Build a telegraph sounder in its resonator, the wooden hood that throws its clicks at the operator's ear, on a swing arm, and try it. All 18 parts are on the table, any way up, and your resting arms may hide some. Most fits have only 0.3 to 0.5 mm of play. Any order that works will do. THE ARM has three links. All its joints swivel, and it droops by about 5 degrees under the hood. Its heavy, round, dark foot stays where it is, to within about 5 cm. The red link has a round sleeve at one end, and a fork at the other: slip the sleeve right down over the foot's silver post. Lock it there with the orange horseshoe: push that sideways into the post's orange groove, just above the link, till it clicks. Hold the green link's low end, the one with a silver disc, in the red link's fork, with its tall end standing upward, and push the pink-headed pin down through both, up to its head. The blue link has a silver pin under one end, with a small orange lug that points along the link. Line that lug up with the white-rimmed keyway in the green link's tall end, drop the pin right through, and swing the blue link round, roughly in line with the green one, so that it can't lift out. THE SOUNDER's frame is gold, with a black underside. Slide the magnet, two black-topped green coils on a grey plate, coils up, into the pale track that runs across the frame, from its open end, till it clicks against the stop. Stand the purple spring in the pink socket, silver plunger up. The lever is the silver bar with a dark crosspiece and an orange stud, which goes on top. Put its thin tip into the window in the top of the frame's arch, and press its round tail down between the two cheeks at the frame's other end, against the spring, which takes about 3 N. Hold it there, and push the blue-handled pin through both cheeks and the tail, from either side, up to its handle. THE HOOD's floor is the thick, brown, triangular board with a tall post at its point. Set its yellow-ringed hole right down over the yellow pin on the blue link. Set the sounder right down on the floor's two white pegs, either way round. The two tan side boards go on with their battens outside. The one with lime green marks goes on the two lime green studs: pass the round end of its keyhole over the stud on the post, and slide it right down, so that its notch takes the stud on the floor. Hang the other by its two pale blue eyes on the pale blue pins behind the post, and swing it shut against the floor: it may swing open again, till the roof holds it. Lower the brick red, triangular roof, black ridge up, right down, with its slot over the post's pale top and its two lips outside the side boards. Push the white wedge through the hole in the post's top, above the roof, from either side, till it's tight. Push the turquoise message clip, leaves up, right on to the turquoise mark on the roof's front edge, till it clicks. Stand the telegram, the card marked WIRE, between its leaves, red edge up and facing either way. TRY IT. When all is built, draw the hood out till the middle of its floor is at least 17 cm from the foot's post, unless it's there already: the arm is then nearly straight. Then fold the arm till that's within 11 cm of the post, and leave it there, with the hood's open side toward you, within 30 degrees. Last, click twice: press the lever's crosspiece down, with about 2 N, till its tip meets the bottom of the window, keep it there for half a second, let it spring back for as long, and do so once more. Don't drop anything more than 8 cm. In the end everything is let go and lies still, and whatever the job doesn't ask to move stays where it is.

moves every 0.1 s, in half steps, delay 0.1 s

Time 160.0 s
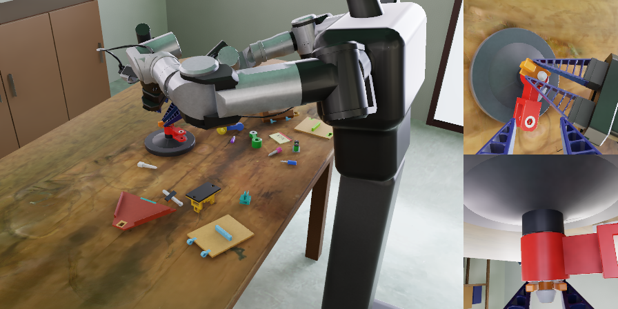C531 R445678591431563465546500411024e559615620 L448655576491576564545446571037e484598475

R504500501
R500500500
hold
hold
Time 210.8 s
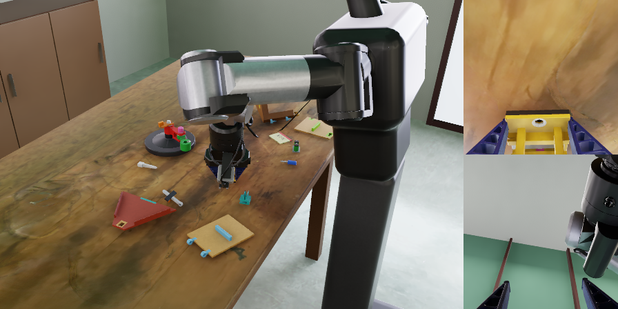C531 R497635565444487418578523442057e600638625 L496695537501597525400499506048e486591462

L498510499
L498508499
hold
hold
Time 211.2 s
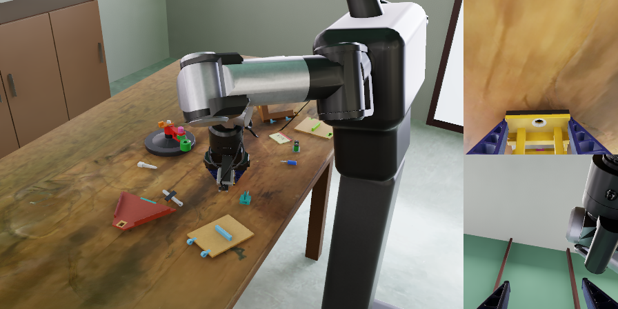C531 R497635565444487418578523442057e600637626 L496696537501597525400499506048e486592462

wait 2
R513512504515494500500
R525524507529488500500
R528528510535486502500
R529528509534484504500
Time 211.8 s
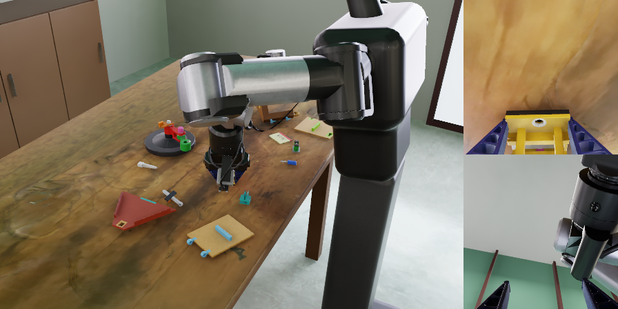C531 R501639567449500414581533452057e599632630 L496696537501597525400499506048e486592462

R529528509534482504500
R528528510535482502500
R528530510535482502500
R529530509532480503500
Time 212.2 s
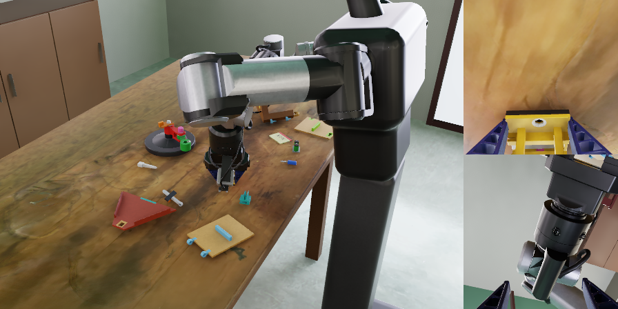C531 R507645569460522411585545473057e597624635 L496696537501597525400499506048e486592462

R529528509530478503500
R528530512532478503500
R528528512532478503500
R530528513530476503500
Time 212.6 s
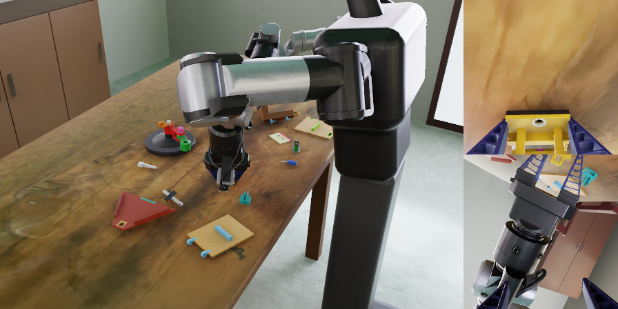C531 R513651572474541413587550498057e593618638 L496696537501597525400499506048e486592462

R530528511528474504500
R528530512529476502500
R528530512529474502500
R528528512527472502500
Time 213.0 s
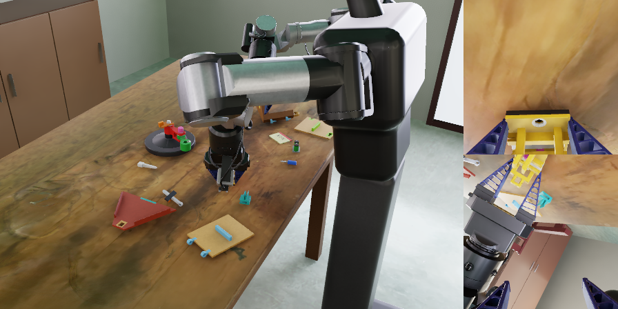C531 R519657574489559420583549524057e588613638 L496696537501597525400499506048e486592462

R528528512525472501500
R528528510525472501500
R528528510525470499500
R530528511525470499500
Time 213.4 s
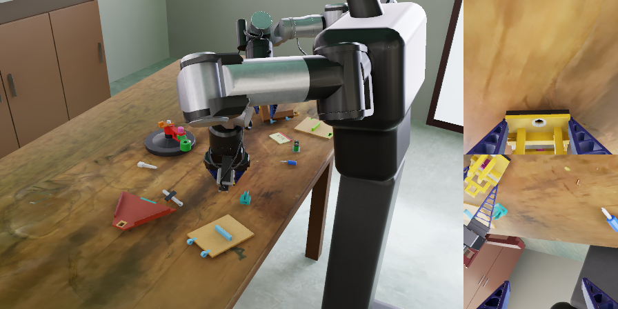C531 R526663577505572431575543550057e582610638 L496696537501597525400499506048e486592462

R528528512523470499500e468498488
R530528511521468498500e467500486
R526526510520468497500
R528526512522468496500
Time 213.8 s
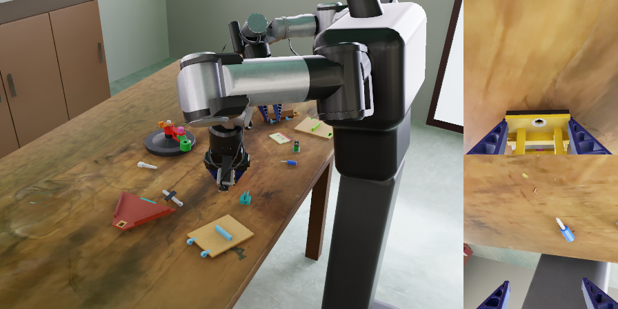C531 R532669580520582447562532572057e576609635 L496696537501597525400499506048e486592462

R528528512520468496500
R530528511518466495500
R530528511519466493495e461482482
R528526512519468491495e460478480
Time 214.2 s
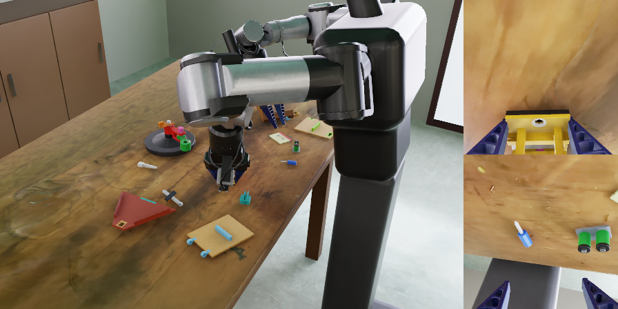C531 R538675582534587465543519588056e569608632 L496696537501597525400499506048e486592462

R525524514517470492500
R521522513512474493500
R518518510511480493500
R509510505507490496500e481476492
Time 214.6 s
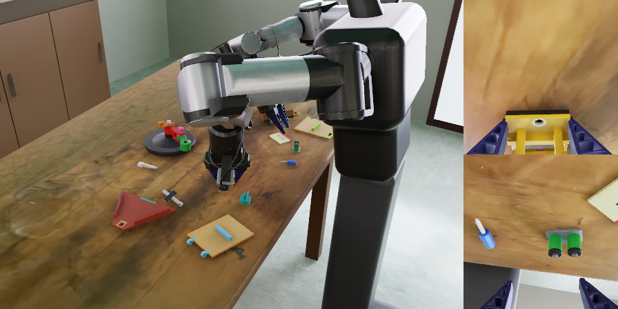C531 R542680585544588481527508596053e563605628 L496696537501597525400499506048e486592462

R507508504505490497500e481468494
R509508511507488498500
R510510507507488496500
R509510505507488496500
